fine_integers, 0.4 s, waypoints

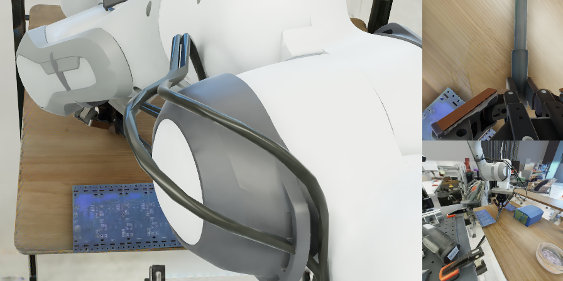R 616 200 15, -12 -13 -98, -76 64 1, 17. Camera 151 217 859, 45 -17 -87, -6 -98 17
61642,19976,1531,12534,-26934,989,1700

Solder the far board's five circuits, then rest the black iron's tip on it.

62224,20021,1842,12625,-26944,1001,0
